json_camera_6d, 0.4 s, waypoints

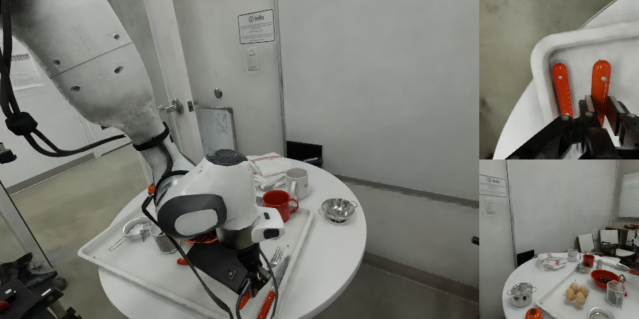R 22 295 600, 13 89 44, -78 -18 60, 15. Camera 585, -13 -89 -43
{"arm": {"position": [0.022, 0.295, 0.600], "rotation": [-0.609, 0.425, -0.669, -0.782, -0.179, 0.597], "gripper": 0.015}}

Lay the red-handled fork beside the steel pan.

{"arm": {"position": [-0.118, 0.236, 0.658], "rotation": [-0.540, 0.432, -0.722, -0.831, -0.138, 0.539], "gripper": 0.000}}
